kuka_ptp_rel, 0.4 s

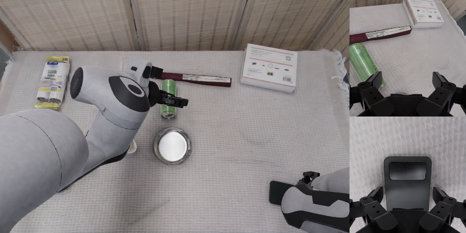R joints -27 8 1 -166 -1 174 32, 305 -402 12, 0 0 -100, -98 22 -1, 85. L joints 2 15 -20 -125 -69 151 26, 586 9 179, 27 -62 -73, -54 -73 42, 85. Camera 226 -1 861, 40 1 -92, 0 -100 -1

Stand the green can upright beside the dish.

R: PTP_REL {A1 1.73, A2 -11.99, A3 -0.07, A4 0.56, A5 0.94, A6 -12.62, A7 0.78}
R: GRIP(85.0)
L: PTP_REL {A1 -5.26, A2 2.26, A3 3.04, A4 0.34, A5 12.12, A6 8.17, A7 -16.97}
